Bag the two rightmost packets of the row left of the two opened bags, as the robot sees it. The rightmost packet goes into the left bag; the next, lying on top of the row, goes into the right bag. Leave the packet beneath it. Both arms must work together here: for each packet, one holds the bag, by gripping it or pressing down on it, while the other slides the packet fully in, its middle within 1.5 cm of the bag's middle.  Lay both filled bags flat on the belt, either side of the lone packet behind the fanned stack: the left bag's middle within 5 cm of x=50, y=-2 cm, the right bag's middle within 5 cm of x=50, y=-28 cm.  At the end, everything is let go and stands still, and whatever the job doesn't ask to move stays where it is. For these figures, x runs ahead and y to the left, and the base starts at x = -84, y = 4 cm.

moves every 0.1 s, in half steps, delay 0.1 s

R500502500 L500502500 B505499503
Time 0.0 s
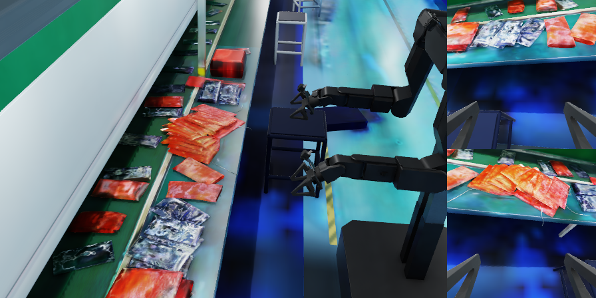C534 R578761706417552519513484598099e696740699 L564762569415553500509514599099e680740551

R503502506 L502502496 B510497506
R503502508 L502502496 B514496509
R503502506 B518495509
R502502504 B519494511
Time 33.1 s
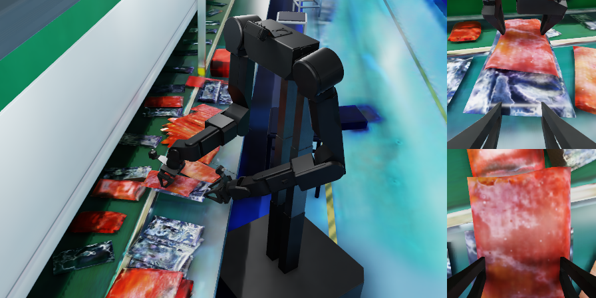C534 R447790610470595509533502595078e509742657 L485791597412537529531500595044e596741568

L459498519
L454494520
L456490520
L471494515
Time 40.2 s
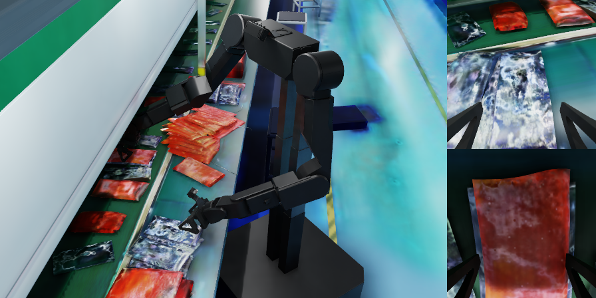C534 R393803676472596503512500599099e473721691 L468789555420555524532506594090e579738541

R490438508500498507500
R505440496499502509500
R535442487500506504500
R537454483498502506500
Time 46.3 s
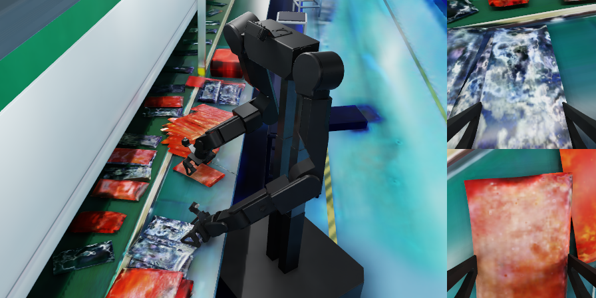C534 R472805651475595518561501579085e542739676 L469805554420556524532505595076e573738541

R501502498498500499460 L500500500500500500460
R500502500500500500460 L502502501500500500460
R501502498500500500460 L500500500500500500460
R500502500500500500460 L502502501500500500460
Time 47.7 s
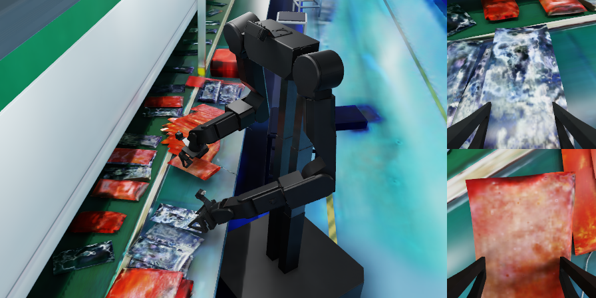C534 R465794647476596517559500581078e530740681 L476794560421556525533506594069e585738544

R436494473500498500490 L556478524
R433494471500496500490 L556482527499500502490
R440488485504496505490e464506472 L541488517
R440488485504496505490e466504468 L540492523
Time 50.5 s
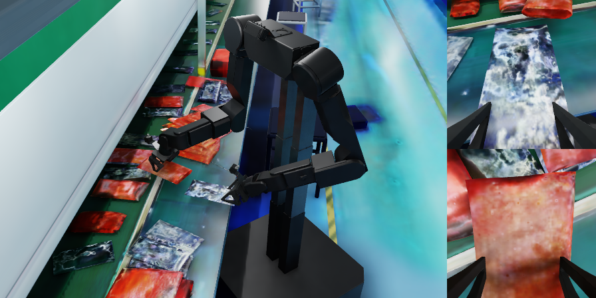C534 R437790635474595516553500585078e508742667 L504790591421556524533506594069e613735562

hold
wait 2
R509500482
R519500463
R524502444
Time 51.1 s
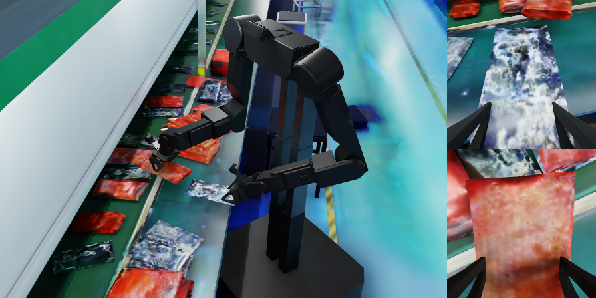C534 R439790634474595517555500584078e508742665 L504790591421556524533506594069e613735562

R524500441496496500490
R519502453
R516502465
R513502468
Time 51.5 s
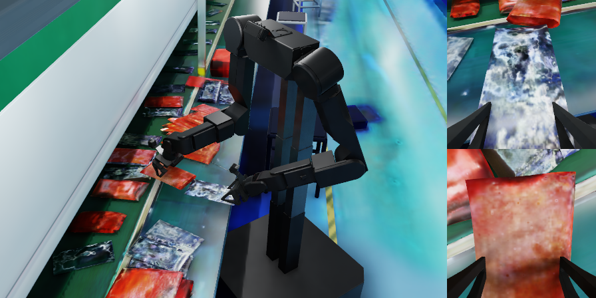C534 R443790624474595514554502584078e511743659 L504790591421556524533506594069e613735562

R512504470e511502472
R514506471e513502473
R517508470
R509504479
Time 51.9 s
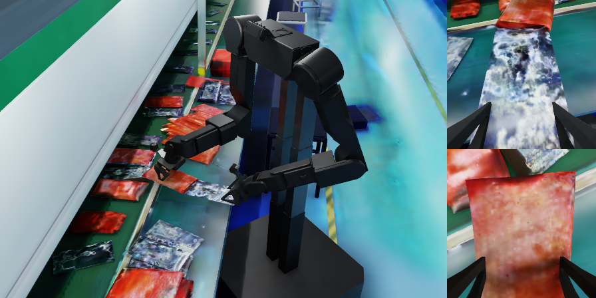C534 R445790619474595514553503585078e512743655 L504790591421556524533506594069e613735562

R503502481
R501504477500496500490
R502504475500492500490
R501504472498486499490
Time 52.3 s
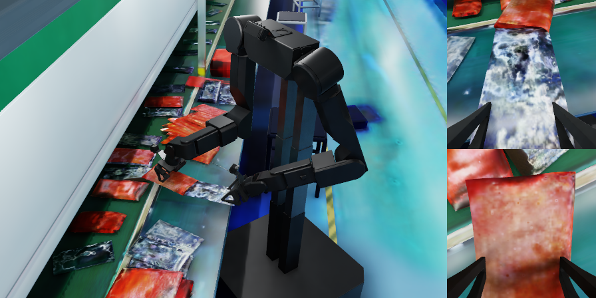C534 R446790617473595515554502584078e513743653 L504790590420556523532507594069e613735562

R501502469498482499490
R503502473500480500490 L500500504
R506502475501478498490 L501500506
R507502481499484497490e482500517 L501502506
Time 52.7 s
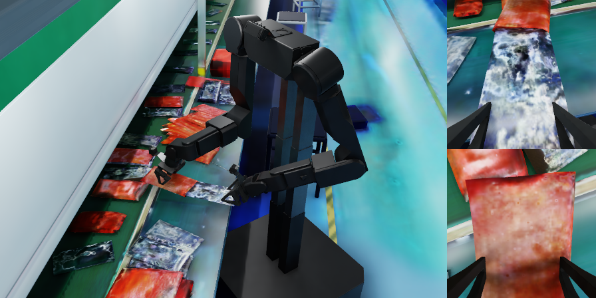C534 R445790613471595512544502590078e512743653 L504790590420556523532507595069e613735562

R511504486498488499490e488500518 L501502506
R516504486498486499490 L501502503
R521502490499488497490
R515500491498492499490
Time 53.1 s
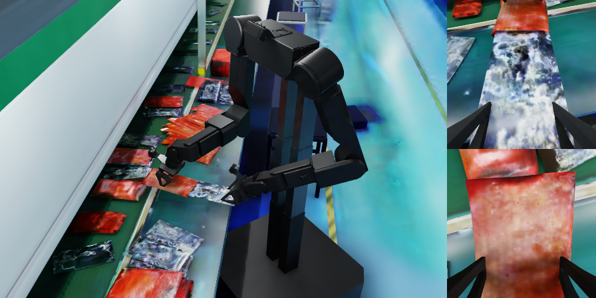C534 R446790611470595511537501593078e510743655 L504790590420556523532507594069e613735562

R509500494
R504500493
R506500494
R505500496
R504500498
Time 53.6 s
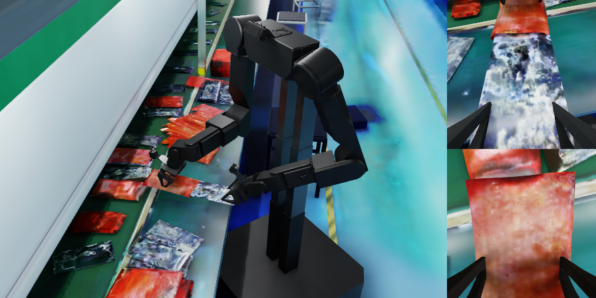C534 R447790610470595510535501594078e510743656 L504790591420556524533506594069e613735562

hold
hold
hold
hold
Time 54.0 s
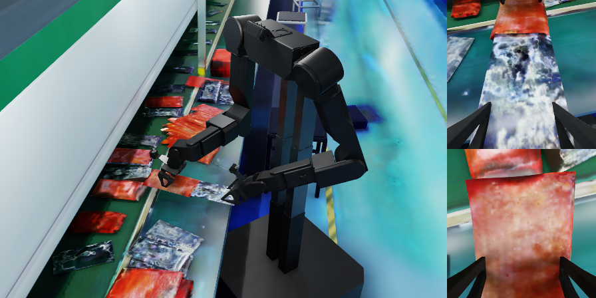C534 R447790610470595510535502594078e510743656 L504790591420556524533506594069e613735562

hold
L488502500501502503490
L478502500
L457502511
L439500518502502501490
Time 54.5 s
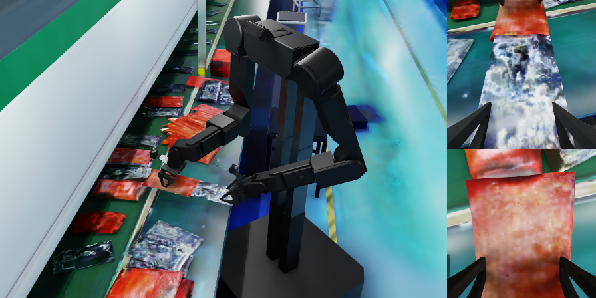C534 R447790610470595509534502594078e510743656 L502790591420555525534507594069e611736562

L425498523
L424498525
L453502515
L453502515
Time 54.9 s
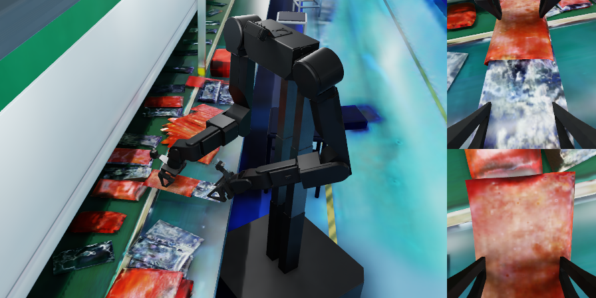C534 R447790610470595509534502594078e510743656 L490789595420554526534506594069e600740565

L446506517
L439500520
L449498517
L478506505498500499516
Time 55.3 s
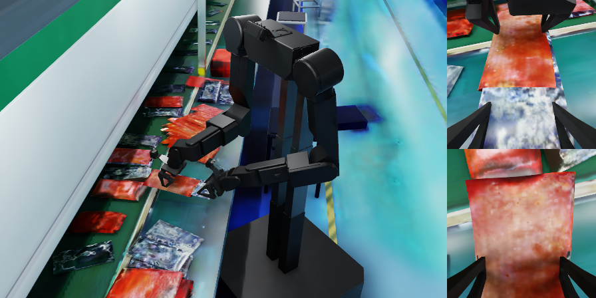C534 R447790610470595509535502594078e510743656 L480789599420554526534506594069e592742568

L493506500498500499516
L497504498500500500515
L497504491
L496504488
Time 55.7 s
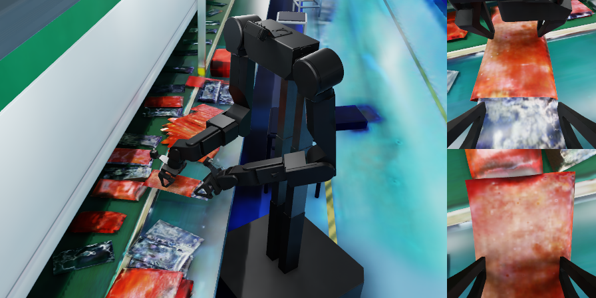C534 R448790610470595509534502594078e510743656 L479789601420554527536506593083e589742568

L496504488
L495504490
L505502489501498503500
L513502487503498507500
L535506480506500509500
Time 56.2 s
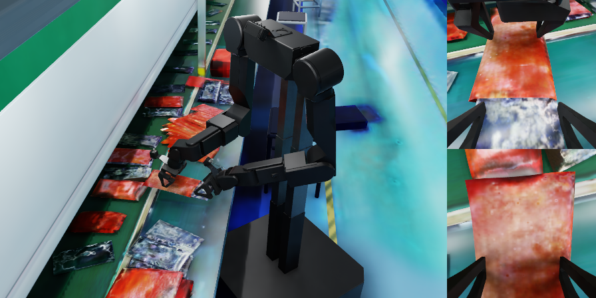C534 R448790610470595509534502594078e510743656 L478788601419552528536505593083e590742568

L553512470510500511500
L570524465509500508500
L571522472509500508500
L555518478507500507500
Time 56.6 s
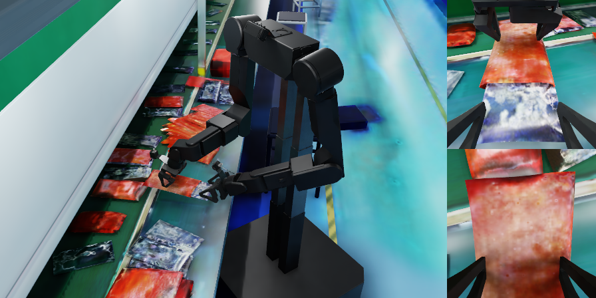C534 R448790610470595509534502594078e510743656 L486788597413538533536502593083e596741564

L545520482504500500500
L530518486502498497467
L521512490499498497467
L517510492499498497481
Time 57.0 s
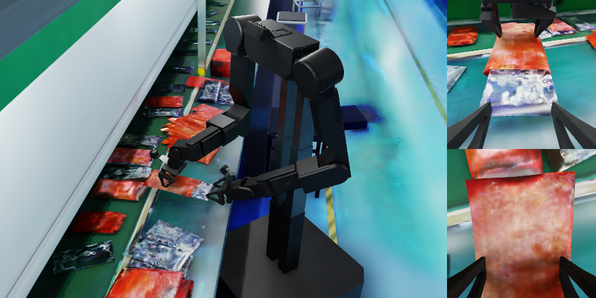C534 R448790610470595509534502594078e510743656 L490789596413535534537501593060e600740562

L517512492
L516512494
L517512492
L514510493
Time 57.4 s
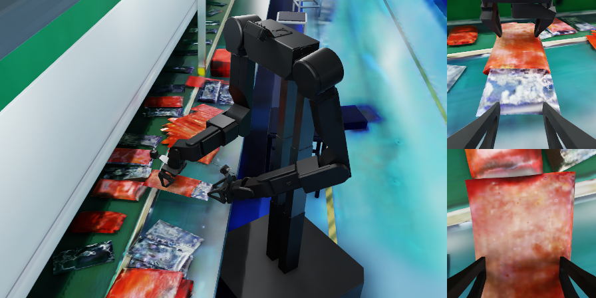C534 R448790610470595509534502594078e510743656 L490789596413536534536500593049e600740562

L508506495
L488502504
L472500510
L453498517502500501496
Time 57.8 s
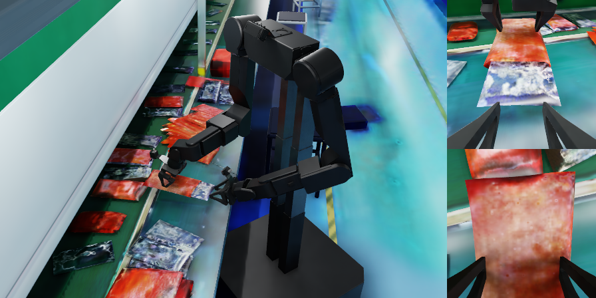C534 R448790610470595509534502594078e510743656 L492792595414538533536500593049e600740562

L434488524
L441484517
L451486514
L460494514
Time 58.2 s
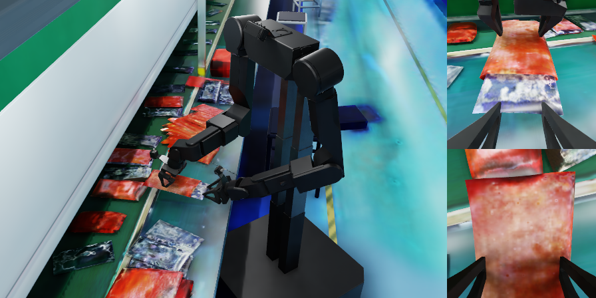C534 R448790610470595509534502594078e510743656 L485791597413538532535499594046e595741564

L456490517
L456486517
L469488515
L471490515500502504495
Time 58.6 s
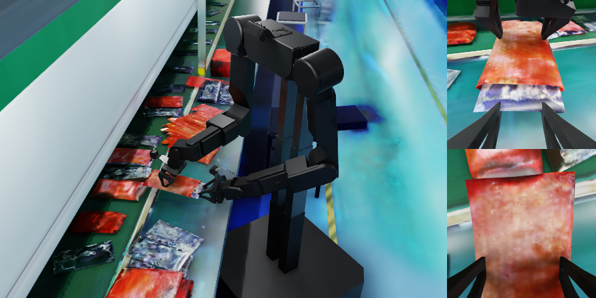C534 R448790610470595509534502594078e510743656 L480792598413538532534499594046e590742565

L471490515499502502495
L469488515
L466482516501504506500
L468486517501504506500
